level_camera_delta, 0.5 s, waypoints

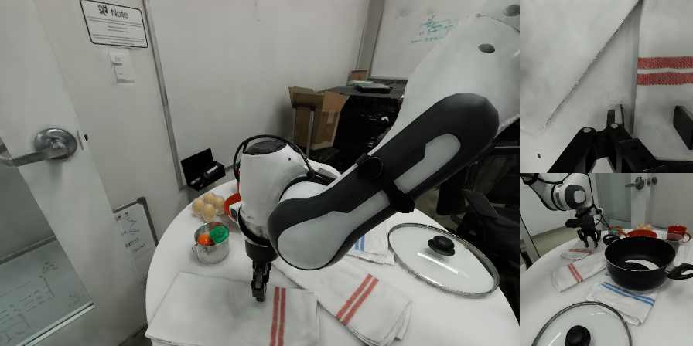R 10 460 327, 2 100 -1, -17 0 -99, 48. Camera 480, 0 46 89, 100 -1 0

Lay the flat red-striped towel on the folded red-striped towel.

R500470497501500502452
